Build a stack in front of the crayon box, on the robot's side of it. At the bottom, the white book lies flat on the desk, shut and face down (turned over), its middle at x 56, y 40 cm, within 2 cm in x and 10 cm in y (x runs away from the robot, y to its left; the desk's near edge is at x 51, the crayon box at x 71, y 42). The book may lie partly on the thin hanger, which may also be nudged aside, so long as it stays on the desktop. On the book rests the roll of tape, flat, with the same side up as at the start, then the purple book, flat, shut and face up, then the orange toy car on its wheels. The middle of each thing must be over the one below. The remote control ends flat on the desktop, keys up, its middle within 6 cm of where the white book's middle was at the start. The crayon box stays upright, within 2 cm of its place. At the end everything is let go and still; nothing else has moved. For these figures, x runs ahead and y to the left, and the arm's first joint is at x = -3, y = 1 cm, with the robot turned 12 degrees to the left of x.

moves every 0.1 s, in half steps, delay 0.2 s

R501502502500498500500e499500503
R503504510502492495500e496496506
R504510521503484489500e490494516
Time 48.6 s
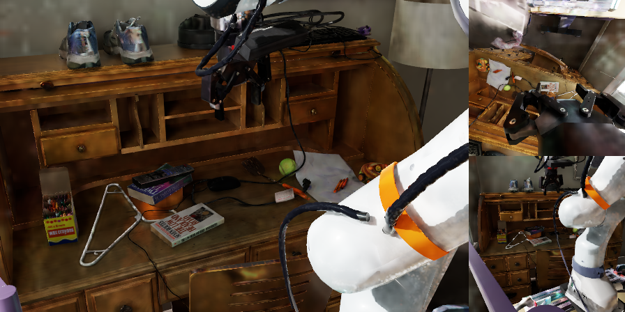C526 R505578455504599515424513436085e571508347

R508518537506472481500e484490526
R507524553510460475500e477486539
R502530566509448469500e469482550
R499534577509438461500e463480559
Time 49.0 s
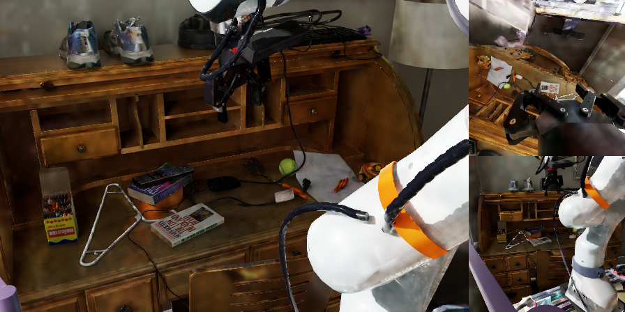C526 R506580457508598516430517431085e570508348

R495538586508428458500e457480569
R488540594507420452500e450480577
R480542600504412446500e442482584
R472546602501406441500e437486591
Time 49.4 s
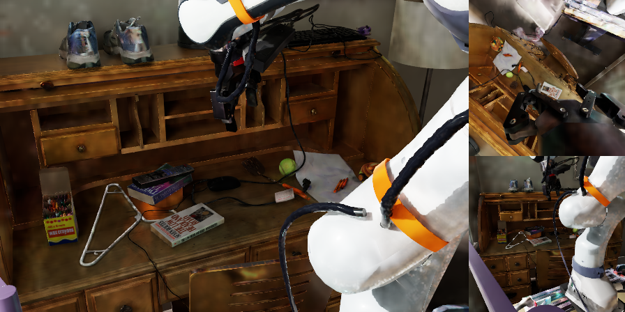C526 R508586467520595525459531414085e566505355

R461552603497398437500e429490595
R451560602493394434500e427494598
R441568600489390429500e423500600
R431574594485386427500e419508600
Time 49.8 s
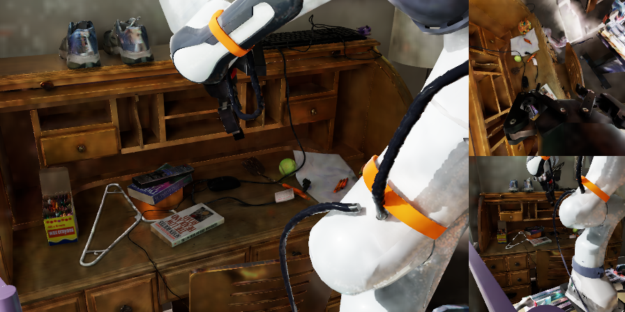C526 R505595481534585540521535409085e557503368

R421582588481384424500e419514600
R414590578480384422500e417520597
R408598565479384423500e418526594
R404606554477386424500e420532589
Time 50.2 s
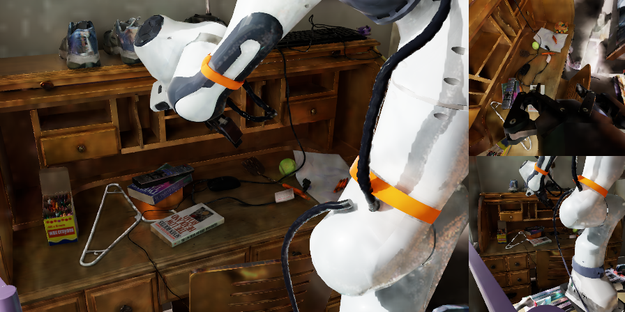C526 R496608493537575555577508437085e546504381

R404612540477388424500e421538583
R405614529477390424500e424542580
R408616518477394429500e427544573
R413616506479400432500e433546566
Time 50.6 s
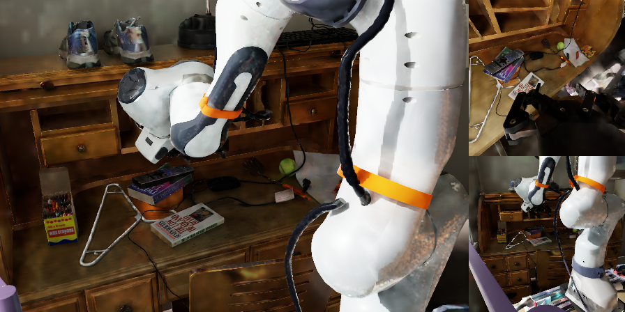C526 R486623497531570565595473484085e537508392

R420612498479406437500e438546559
R428604492482414442500e444544553
R435596488482422448500e451542545
R444584486484432456500e457538538
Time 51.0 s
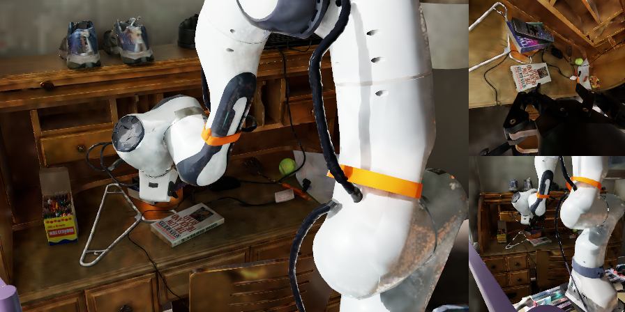C526 R474643496520568570571441538085e527515401

R452570486489444465500e465534532
R461552491491454473500e473526523
R469534496494468483500e481518516
R476516501495480491500e489512510
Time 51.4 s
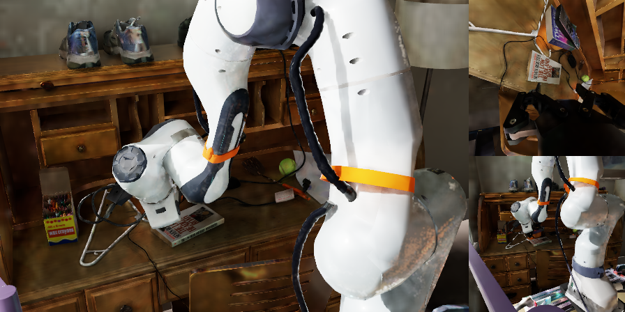C526 R469654493514570570546433558085e522519406

R480504506498488496500
R483500506499492498500
R485498506500492500500
R487500505500494500500
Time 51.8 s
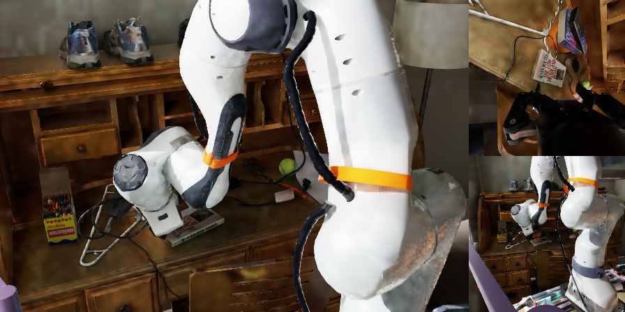C526 R467657492512571570537432563085e520521407

R487500505500494500500
R491500505
R493500504
hold
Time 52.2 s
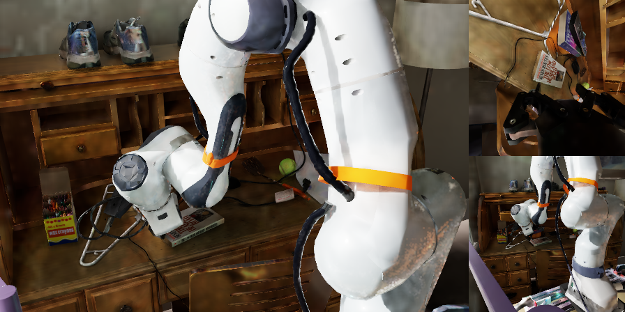C526 R466657492511570570536431563085e520521407

hold
hold
hold
hold
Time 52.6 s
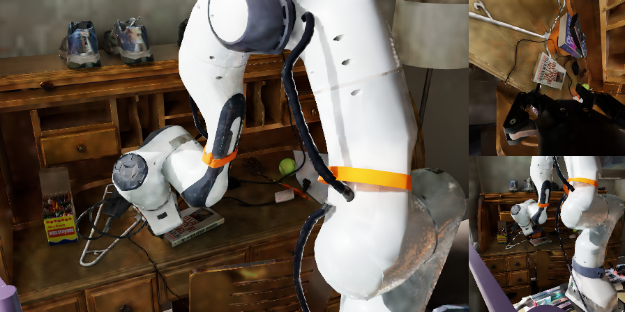C526 R466657493510571570535431564085e519521408

R494510523500500500460
R488520547500500500460
R483530567498500501460
R478538579498500501460
R475542583498500501460
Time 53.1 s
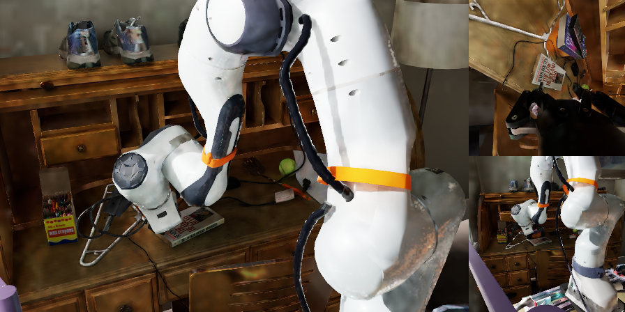C526 R465658497510570570535431564064e518523410

R476544584498500501460
R473544583498500501460
R473544583498502501465
R472544582498502501473
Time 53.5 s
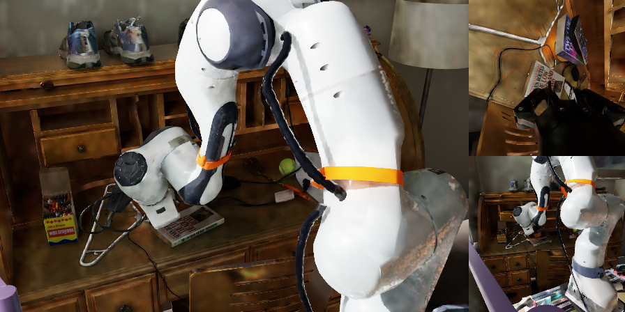C526 R462663508510570571534431564027e515530416

R474546581496502502483
R481550573495504503492
R489552566495504503500
R497554555495504503500
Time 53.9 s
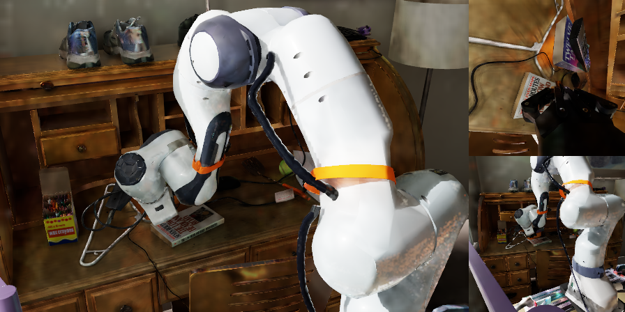C526 R458668520509569571533430564000e512539423

R502556548495504503500
R503542532496504502500
R501526520496504502500
R505512497497504504500
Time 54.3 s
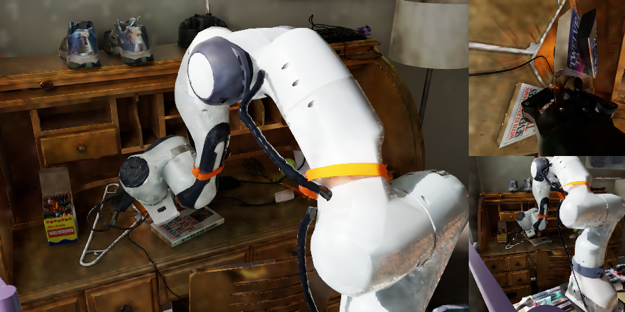C526 R459674526509570571533431564000e511545427

R511504478497504504500
R519500468497504504500
R529498456497504504500
R534494449499506503500
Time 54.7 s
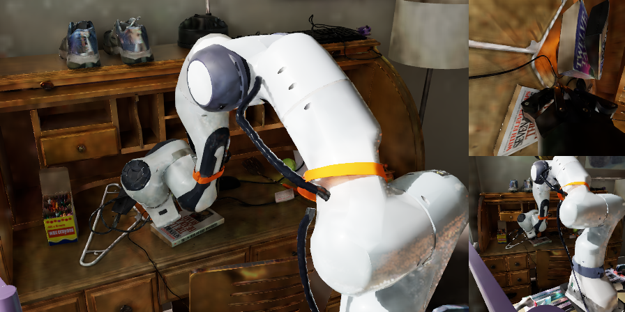C526 R459677527509570570533431565000e510548428

R539492440497506504500
R535492446497506504500
R537494445496506502500
R537492450498506501500
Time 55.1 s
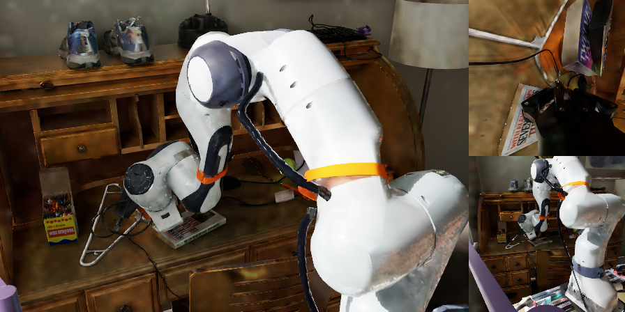C526 R461677524509570571533431565000e511546427

R536492452499506503500
R533494459499506503500
R531494459499506503500
R531496459498506501500
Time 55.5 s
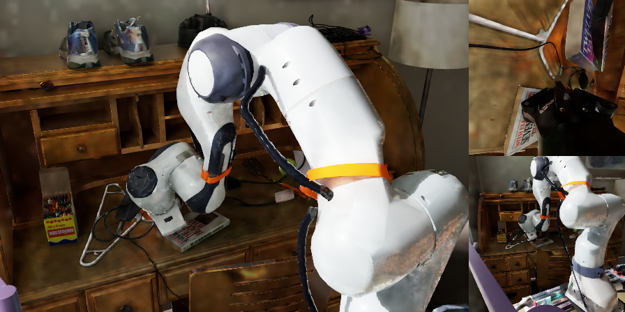C526 R463677520509571570533431565000e511544426

R531496459498506501500
R532496457498506501500
R531496459498506501500
R528496463499506503500
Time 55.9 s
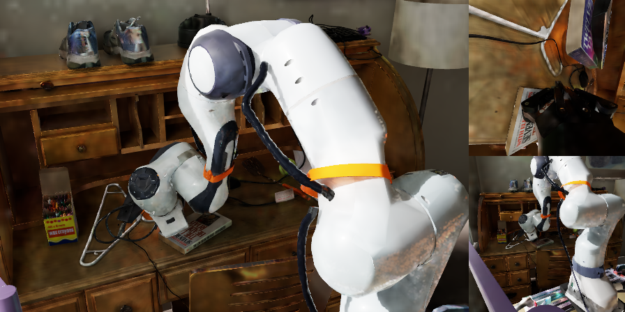C526 R464677518508571570532431565000e511542425

R527496468499508503500
R524496472499508503500
R523496475498508501500
R521498476498506501500
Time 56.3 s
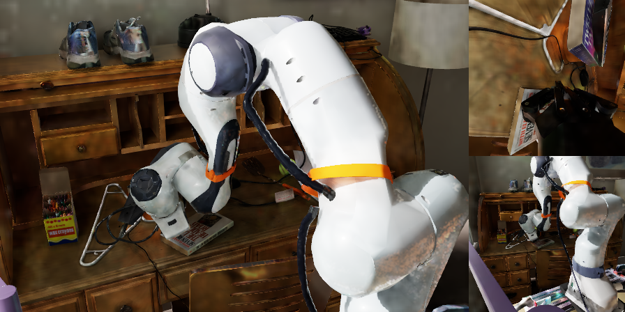C526 R465677516508571570533432565000e512541424

R521498476498506501500
R519498479500506500500
R515498486
R508494494
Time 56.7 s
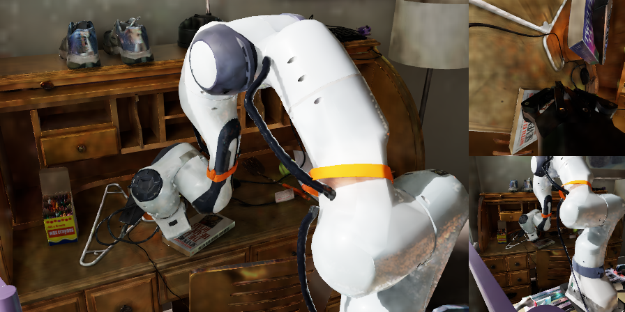C526 R467677514509571569534432565000e512540423

R501494502
R496494506
R495496507
R495496507
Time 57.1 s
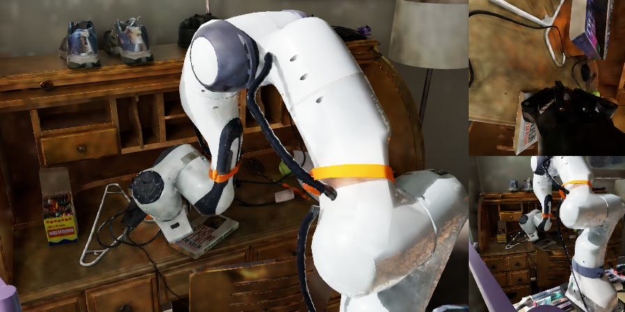C526 R469677512510571569535432565000e512538423

R492496506
R492496506
R491498505
R494500505
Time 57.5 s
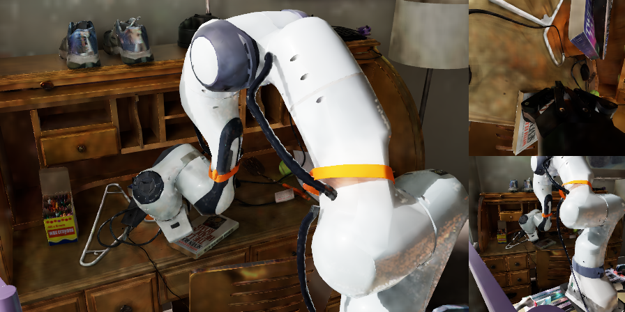C526 R469676512510571570535432564000e512538423

R496502505
R497502504
R499504503
R499504503
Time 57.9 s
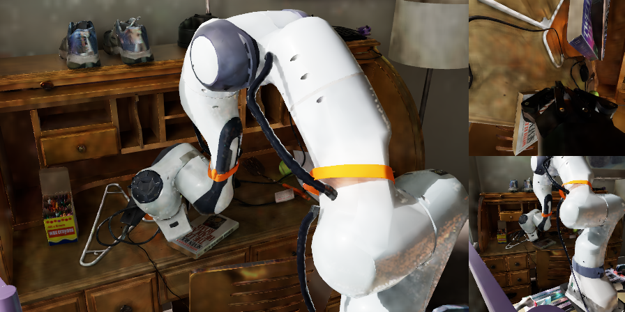C526 R468676513510571570535432564000e512538423

R501504502
R500504500
R500506500
R500506500
R500506500
R500504500
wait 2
R508500489
R515500477
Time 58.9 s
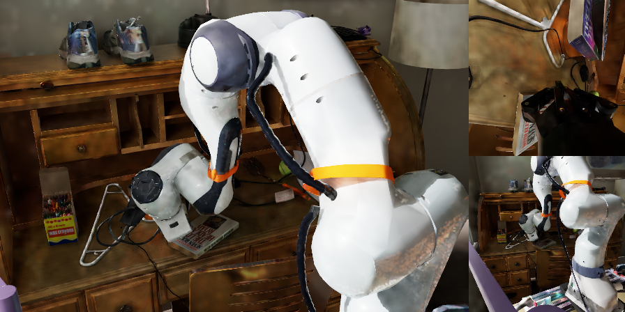C526 R468676513510571570535432564000e512538423

R522500464
R528498454
R530492453
R533488451
R533488451
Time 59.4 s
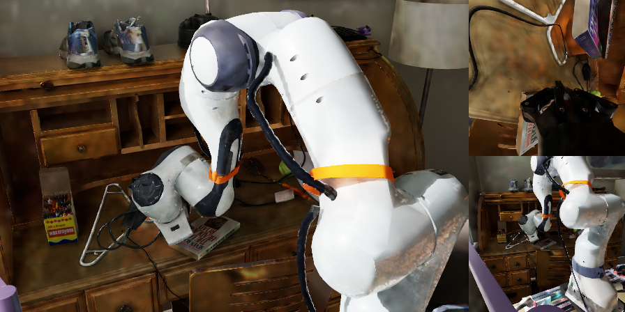C526 R470678510511571569534432565000e512538422

R531488455
R525488465
R519488472
R513460482
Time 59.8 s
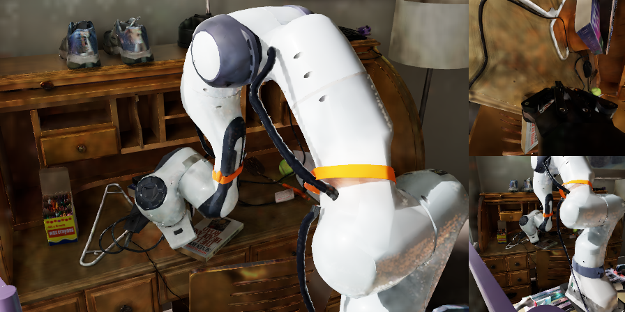C526 R472678506511572569534432565000e513536421

R508432489
R506420472
R506416450
R508438419
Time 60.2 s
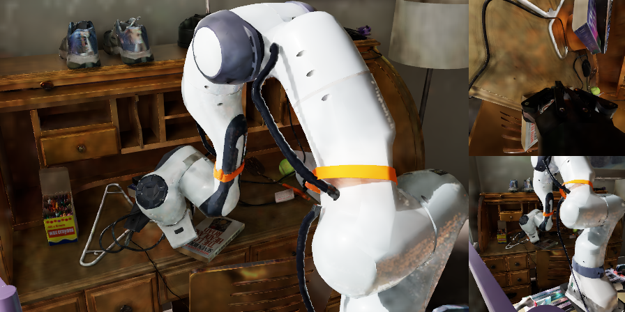C526 R472675506511571569535432565000e514534420

R511458400
R515474389503510492514
R518482387505518488514
R515486389510528484535
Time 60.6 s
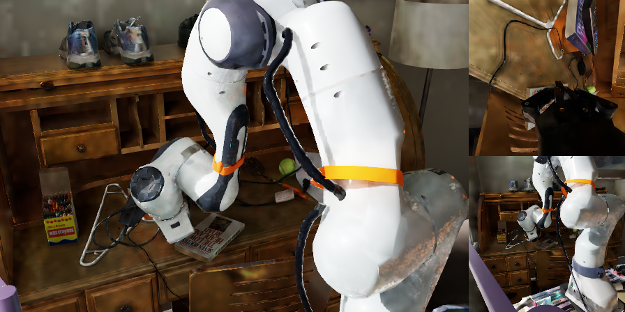C526 R471668496511571569534432565002e515528414

R513486399510530479526
R512486427509524482523
R511488443509524482540
R514494457509524482532
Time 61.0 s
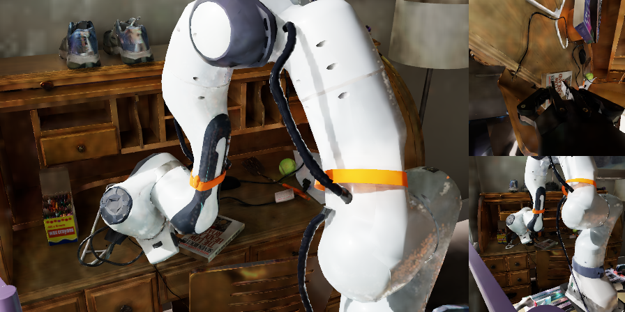C526 R471668483525568569537427558024e512526408

R512500462507524483523
R503502476507518487515
R497502481505516488530
R497500486506514490523
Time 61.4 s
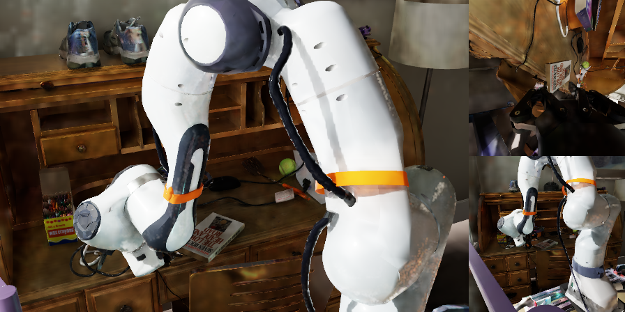C526 R473668474541562567537422550061e507528405

R497498486506514490521
R495498487506514490512
R494498485506514490500
R494498485508512489500
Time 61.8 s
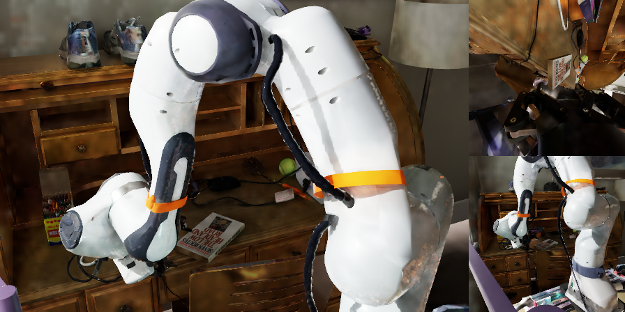C526 R473668472548560565537420547083e504531405

R495498489507510492500
R495496496506506495500
R496494502
R498492505
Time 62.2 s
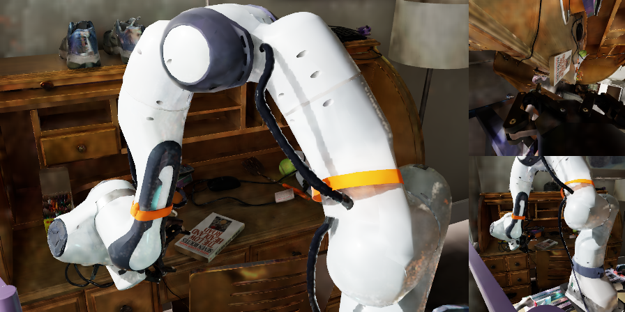C526 R473669469554556563536417543085e501534405

R498490505
R497490504
R497492504
R498494501
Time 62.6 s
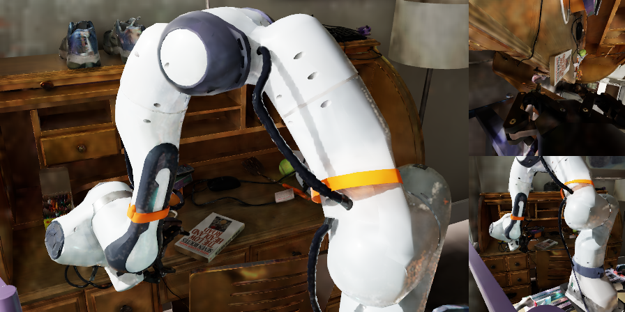C526 R473669469555555563536417542085e500534405

hold
hold
hold
hold
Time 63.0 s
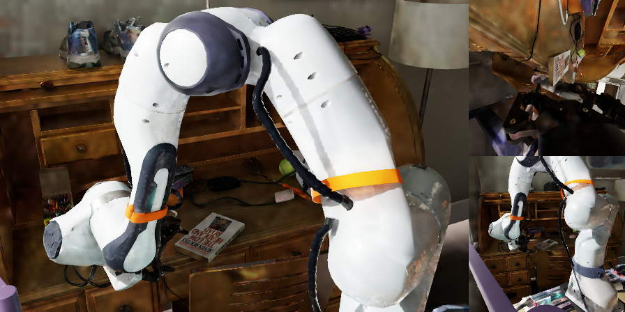C526 R472668469555555563535416542085e500534405

hold
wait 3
R516510501506500495500
R530520502512500489500
R528520501511498490500
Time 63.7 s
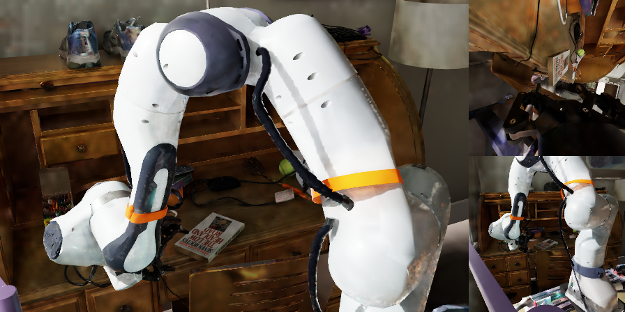C526 R473668469556554563535416541085e500535404

R517518503508496494500
R518520522505496497500
R527524544504494500500
R537532560504494500500
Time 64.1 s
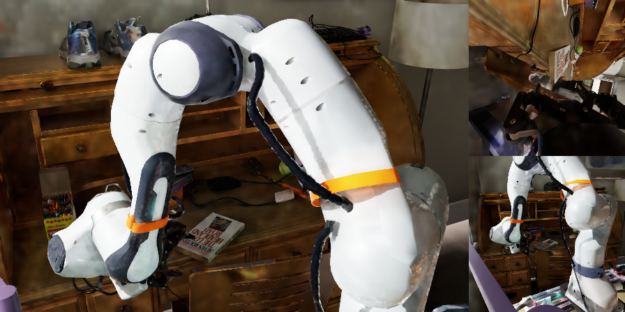C526 R477671468559550564533413537085e498537404

R543542566501494502500
R545550565499494503500
R544552563497494504500
R526540545497494504500
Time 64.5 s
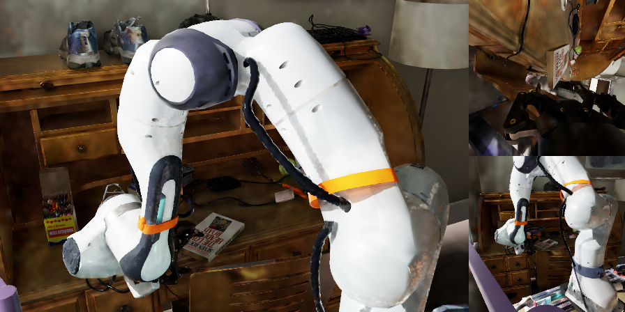C526 R484675476560547565532412535085e497540407

R510528529497494504500
R494518514499494503500
R487512509499492503500
R486512507499492503500
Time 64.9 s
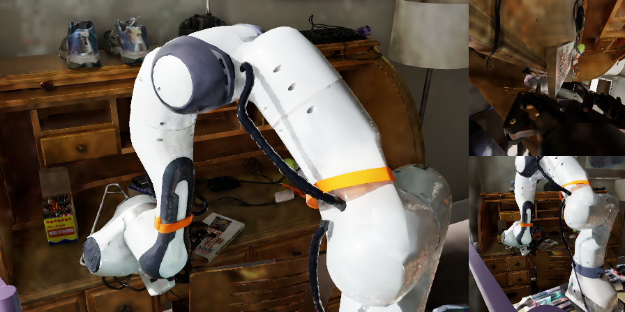C526 R489678481560547564532412535085e498542410

R488512506499492503500
R491510505499494503460
R496508505499496503460
R499506503498498501460
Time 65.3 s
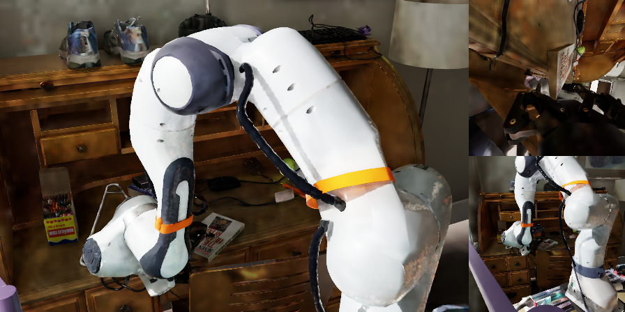C526 R487679482558548566531412536082e498542411

R501502502498500501460
R501502502498502501460
R501500502498502501460
R500500500500500500460
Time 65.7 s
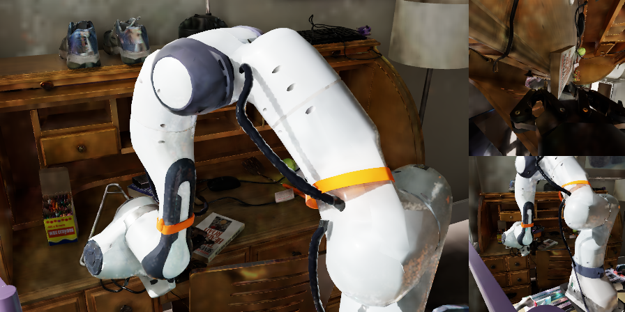C526 R487680482557548566532412536045e498543411

R500498500500500500463
R502498499499500498463
R502500499499500498463
hold
